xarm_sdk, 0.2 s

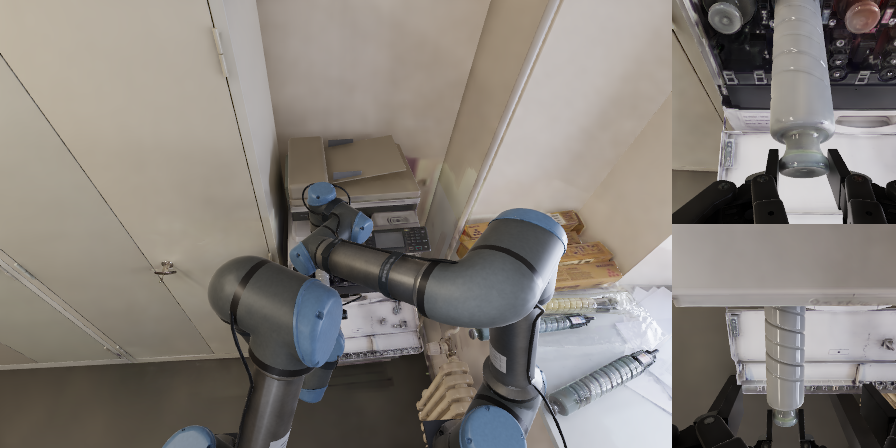R 523 22 142, 0 0 -100, 5 -100 0, 80. L 423 28 18, 70 4 -71, 5 -100 0, 35. Camera -106 16 983, 69 -3 -72, -5 -100 0
right.set_servo_cartesian([522.6, 21.8, 141.6, 179.9, -0.2, 2.9])
right.set_gripper_position(773)
left.set_servo_cartesian([422.7, 27.6, 17.9, -179.9, -44.9, 2.9])
left.set_gripper_position(343)

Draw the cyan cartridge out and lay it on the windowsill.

right.set_servo_cartesian([523.4, 24.5, 129.8, 179.7, -0.1, 2.9])
right.set_gripper_position(777)
left.set_servo_cartesian([409.1, 27.0, 19.9, -180.0, -45.1, 3.1])
left.set_gripper_position(1)
